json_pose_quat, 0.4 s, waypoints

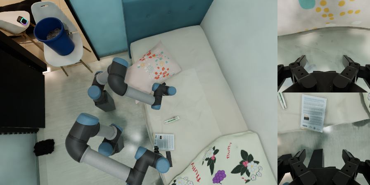R 375 -388 303, 0 0 -100, -17 -98 0, 85. L 614 131 49, -12 27 -96, 92 40 0, 85. Camera 296 -181 1401, 7 26 -96, 96 -27 0
{"right": {"position": [0.375, -0.388, 0.303], "rotation": [0.001, -0.996, 0.088, 0.001], "gripper": 0.085}, "left": {"position": [0.614, 0.131, 0.049], "rotation": [0.126, -0.541, -0.828, -0.080], "gripper": 0.085}}

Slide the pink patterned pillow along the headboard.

{"right": {"rotation": [0.001, -0.996, 0.087, 0.001]}, "left": {"position": [0.613, 0.132, 0.042], "rotation": [0.127, -0.541, -0.828, -0.080]}}
